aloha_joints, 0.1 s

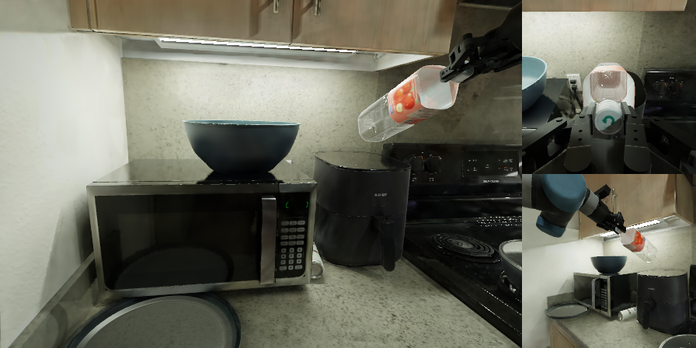R joints -211 -122 126 -161 -77 -6, 465 -55 506, 89 -26 -38, -28 -96 0, 28. Camera 154 476 427, 88 -42 -21, -43 -90 3
[-3.676, -2.126, 2.193, -2.806, -1.339, -0.101, 0.33]

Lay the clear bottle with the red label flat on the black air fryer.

[-3.664, -1.848, 2.269, -3.361, -1.333, -0.047, 0.00]
